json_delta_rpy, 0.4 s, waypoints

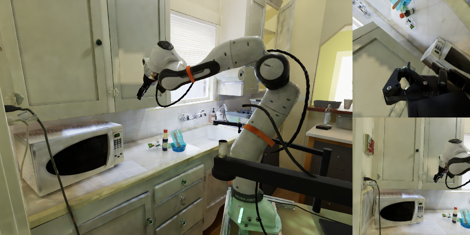R 575 -83 456, 63 -40 -67, 1 86 -51, 75. Camera 8 795 549, 37 -90 -21, -93 -38 0

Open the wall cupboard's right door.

{"arm": {"position": {"x": -57.2, "y": -103.1, "z": 126.6}, "rotation": {"roll": -21.2, "pitch": 10.3, "yaw": 8.1}}}
